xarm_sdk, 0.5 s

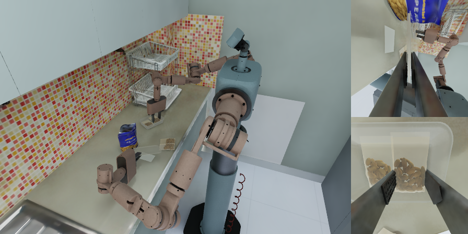R 558 -164 34, 12 -7 -99, -50 -87 0, 47. L 431 295 129, 11 -94 -33, 15 -31 94, 5. Camera -70 995 951, 31 -76 -56, -93 -38 0
right.set_servo_cartesian([557.5, -164.0, 33.7, -180.0, -7.7, -29.7])
right.set_gripper_position(491)
left.set_servo_cartesian([431.1, 295.3, 129.3, 109.1, 6.2, 9.0])
left.set_gripper_position(49)

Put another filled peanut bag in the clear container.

right.set_servo_cartesian([558.0, -164.1, 27.1, -179.9, -7.9, -29.3])
right.set_gripper_position(432)
left.set_servo_cartesian([431.2, 295.3, 129.5, 109.2, 6.3, 9.0])
left.set_gripper_position(0)
